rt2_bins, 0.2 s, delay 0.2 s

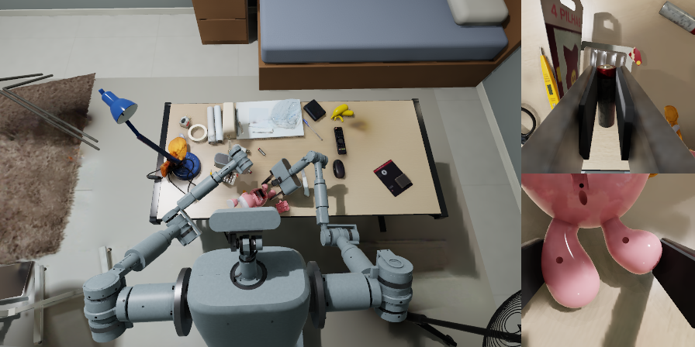R 471 -94 21, -23 60 -77, 91 42 6, 81. L 549 89 99, 12 14 -98, -24 -96 -17, 13. Camera 23 -27 1402, 36 -2 -93, -5 -100 0

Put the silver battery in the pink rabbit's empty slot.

0 127 135 128 128 127 117 34 103 110 137 119 106 158 228
